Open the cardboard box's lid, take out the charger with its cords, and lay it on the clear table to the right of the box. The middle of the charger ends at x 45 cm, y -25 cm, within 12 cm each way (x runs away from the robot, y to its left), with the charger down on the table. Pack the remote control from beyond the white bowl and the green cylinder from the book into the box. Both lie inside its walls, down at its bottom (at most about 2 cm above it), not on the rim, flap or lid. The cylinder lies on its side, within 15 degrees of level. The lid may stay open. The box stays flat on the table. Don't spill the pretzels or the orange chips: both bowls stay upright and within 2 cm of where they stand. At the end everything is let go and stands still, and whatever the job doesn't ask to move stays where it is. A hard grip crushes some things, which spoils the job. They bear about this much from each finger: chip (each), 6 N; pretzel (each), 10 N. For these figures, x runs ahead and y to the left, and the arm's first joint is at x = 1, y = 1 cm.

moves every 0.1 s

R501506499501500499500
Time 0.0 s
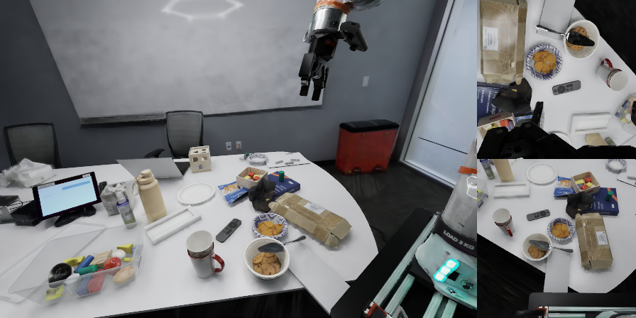C525 R550526401477596481436471429088e637459316

R502512497503501497500
R504530494507501493500
R506544491511502489500
R509563485515503484500
R512574481518504482500
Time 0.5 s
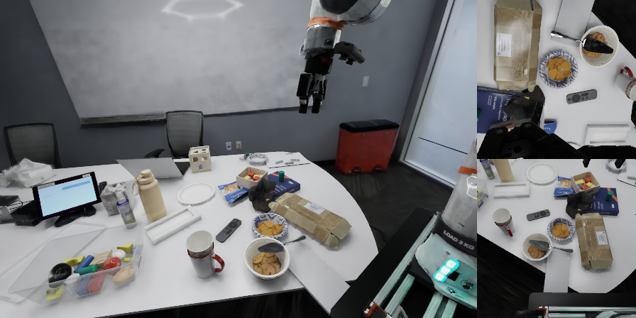C525 R550540398488599489433484427088e636459315

R515581480520505480500
R518583480521505480500
R519583482521505480500
R520582484521505480500
R518582486521504480500
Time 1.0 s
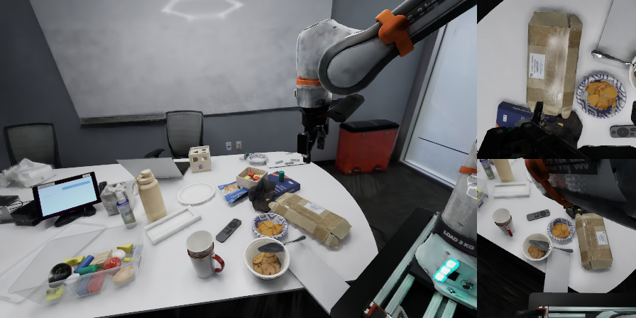C525 R555571389515598513430520431088e630459311

R516582487521504480500
R513583487520504480500
R510585486518504481500
R505579486515504483500
R500575485512504486500
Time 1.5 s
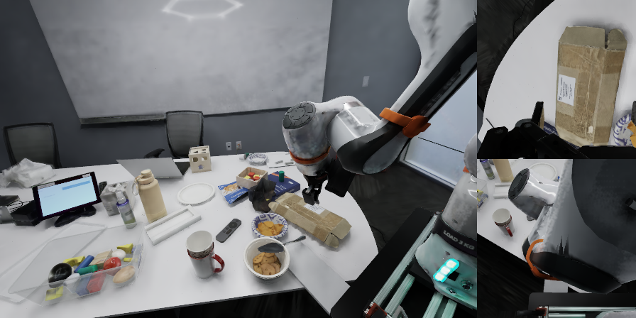C525 R563599384541582539440557444088e610458323

R494558488507505491500
R491544492503505493500
R490526497501505496500
R491513501501503498500
R493504504
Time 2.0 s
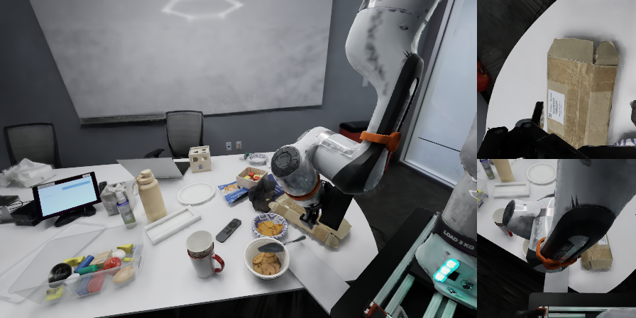C525 R562613380548578540442563448088e596462348

R495499506
R497496506
R498496506
R499497504
R500498503
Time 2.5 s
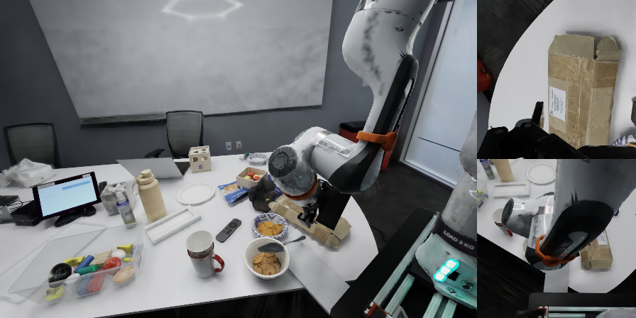C525 R561613381549577541442564450088e596463349

R500500501
hold
hold
hold
R502507500
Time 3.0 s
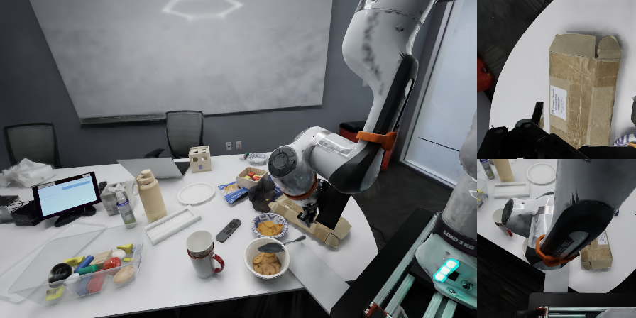C525 R561613381549577542442564450088e596463349

R504513502
R511532506500501498500
R517549510501501497500
R521564511500502496500
R522574510500502496500
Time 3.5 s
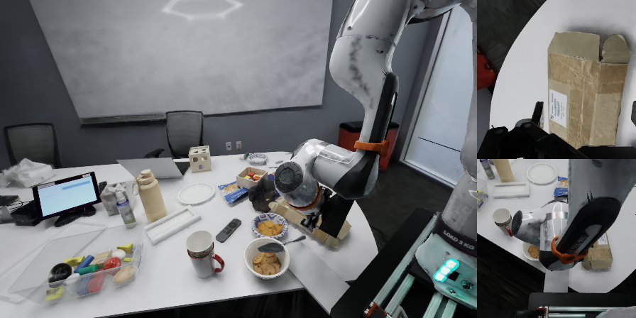C525 R566623386549575545443566451088e590469361

R518569507499502496500
R514560505499502497500
R510550505
R509542506
R510531509
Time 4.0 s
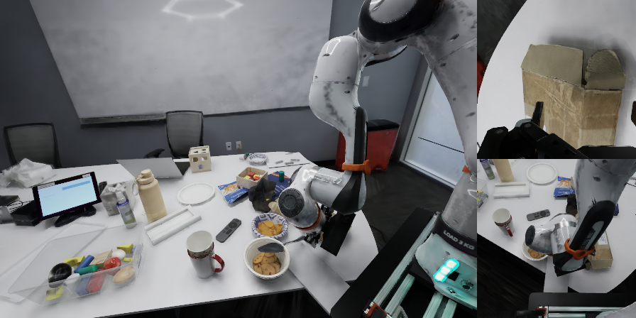C525 R571643388551574543443567452088e581485378

R513524510
R514517511
R514512511
R510508507
R506505503
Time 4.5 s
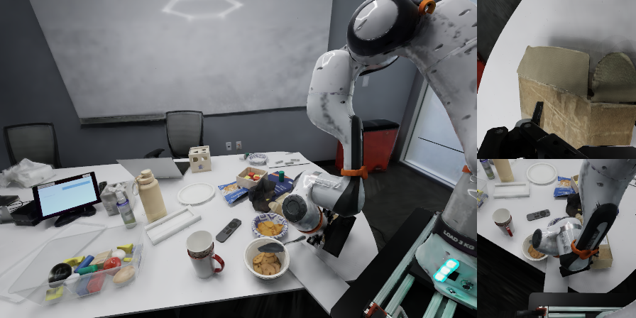C525 R575648392552573544444568453088e580489381

R504503500
R503503498
R503502498
R503502498
R502501498
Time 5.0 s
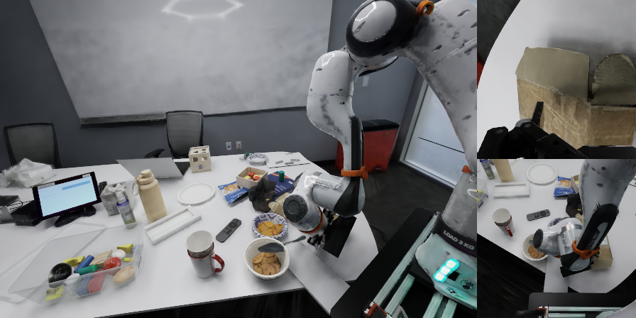C525 R575649392552574543444568452088e579490381

R501500498
R501499499
R501498499
R502498500
R501498500
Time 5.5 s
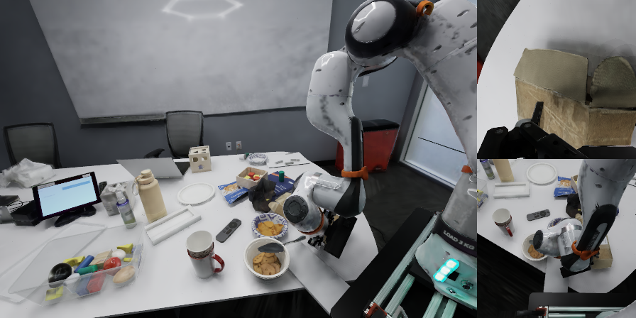C525 R576650392552574543444568452088e579490381

R501498501
R500498501
R500498501
R500498501
R500498501
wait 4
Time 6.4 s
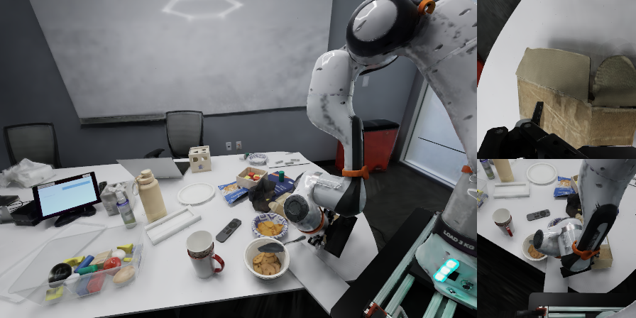C525 R576649392552574544444568452088e579489380

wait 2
R501494500
R502488501
R503478502
R504469502
R505458503
R506451505
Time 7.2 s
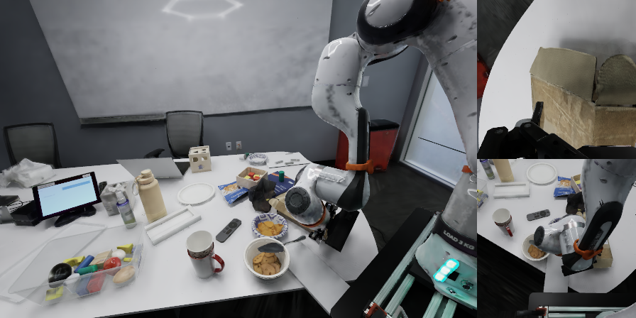C525 R576644393552574543443567453088e582484377

R510446508
R513445511
R519446515
R522447517
R530447523
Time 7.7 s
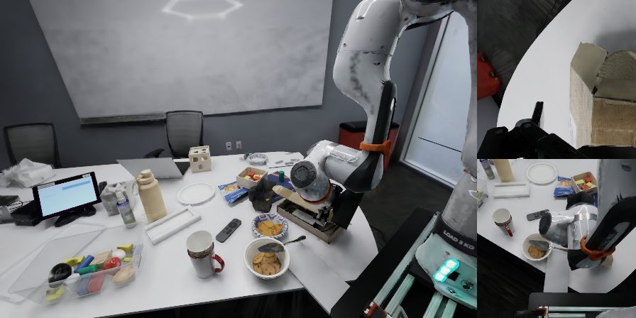C525 R581625398552574543443567453088e594468363

R536445528
R546452536496498503500
R553458543493497507500
R559472548489497511500
R562484551488496512500
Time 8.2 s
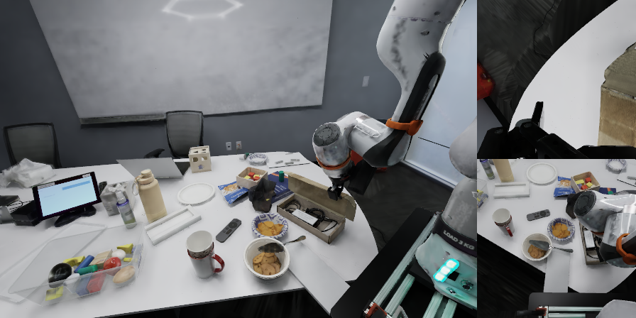C525 R598612412545581538438559448088e610459348

R560502550487495513500
R557517548487495513500
R551535546486495513500
R547550546485495512500
R538562542485495511500
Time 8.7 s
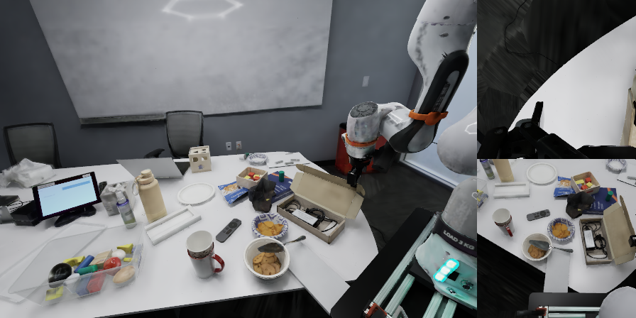C525 R617614426529591528431541440088e620459353

R531571538485495511500
R522573531486495510500
R516572525488495509500
R510561520490496507500
R507550516492497506500
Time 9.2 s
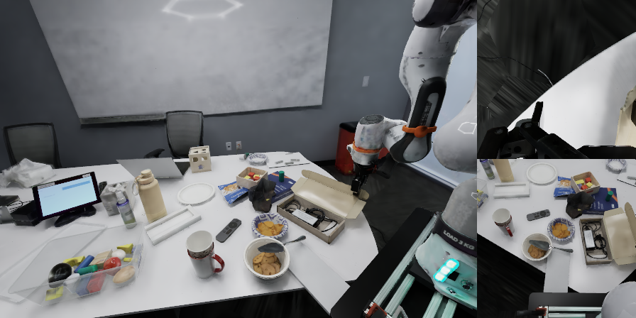C525 R626635434515598514429521433088e628473380

R504535513495497503500
R502522510497498501500
R501514508
R501510506
R501509505
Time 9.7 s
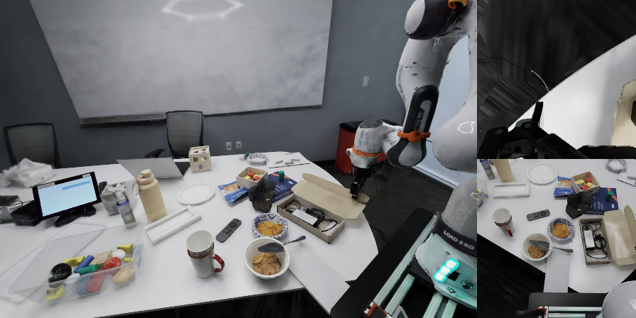C525 R627639436513598512429517432088e629478386

R501509504
R501509504
R501508503
R501506501
R502503500
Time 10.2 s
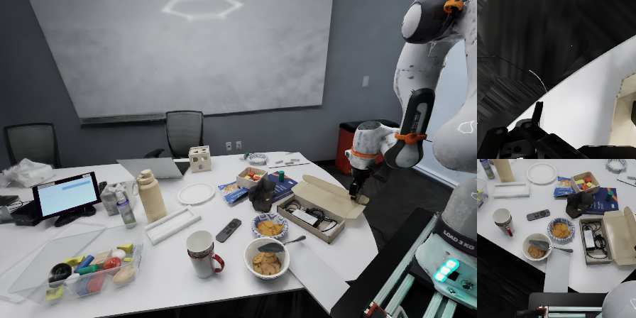C525 R626642437512599511430517431088e630480388

R502500500
R502498500
R502497499
R501497499
R501497499
